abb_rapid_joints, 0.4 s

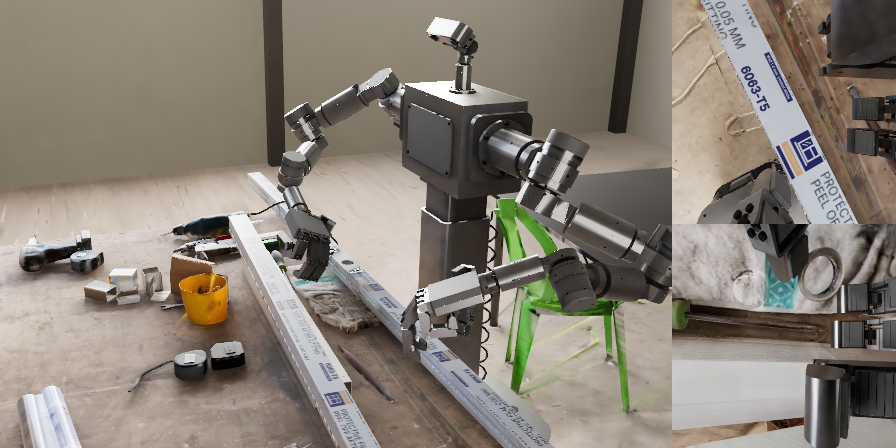R joints -38 59 16 -88 -47 -33 76, 379 -100 50, 17 -3 -98, -49 -87 -6, 33, tips -59 -69 135, -68 -113 134, -41 -124 129, -6 -90 63. L joints -27 -58 -166 139 -116 -49 -133, 256 438 100, -29 -6 -96, 95 6 -29, 71, tips -58 73 136, -71 149 129, -51 179 130, -11 105 32. Camera 943 1678 861, -32 -88 -34, -94 34 0
T_ROB_R: MoveAbsJ [-37.7,59.5,15.6,-87.9,-46.7,-32.7,75.6], vmax, fine, tool0;
T_ROB_R: g_MoveTo 33.3;
T_ROB_R: Set_thumb [-58.8,-69.1,134.5];
T_ROB_R: Set_index [-68.1,-113.2,134.4];
T_ROB_R: Set_middle [-41.3,-124.4,129.2];
T_ROB_R: Set_ring [-5.7,-89.9,63.4];
T_ROB_L: MoveAbsJ [-26.8,-58.4,-165.6,138.7,-115.9,-49.3,-132.8], vmax, fine, tool0;
T_ROB_L: g_MoveTo 70.6;
T_ROB_L: Set_thumb [-58.2,72.7,135.7];
T_ROB_L: Set_index [-70.9,149.3,128.6];
T_ROB_L: Set_middle [-50.8,179.2,130.0];
T_ROB_L: Set_ring [-11.1,104.9,32.3];

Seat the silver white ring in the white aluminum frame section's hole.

T_ROB_R: MoveAbsJ [-29.5,57.8,2.6,-98.8,-50.4,-11.6,87.1], vmax, fine, tool0;
T_ROB_R: g_MoveTo 32.9;
T_ROB_R: Set_thumb [-58.2,-68.5,134.7];
T_ROB_R: Set_index [-68.0,-112.9,134.2];
T_ROB_R: Set_ring [-5.7,-89.8,62.9];
T_ROB_L: g_MoveTo 72.9;
T_ROB_L: Set_thumb [-58.2,73.0,135.5];
T_ROB_L: Set_index [-70.6,148.7,128.5];
T_ROB_L: Set_middle [-50.7,178.9,130.1];
T_ROB_L: Set_ring [-10.9,104.9,33.2];
